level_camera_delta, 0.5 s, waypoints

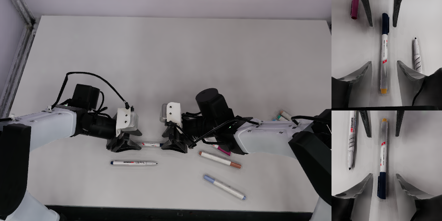R -2 741 287, -90 44 2, 2 1 100, 31. L -81 739 288, 89 45 -2, -2 -1 -100, 34. Camera 780, 0 89 46, 100 0 0

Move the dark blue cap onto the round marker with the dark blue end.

R505518496500503499501 L504517500499505500499
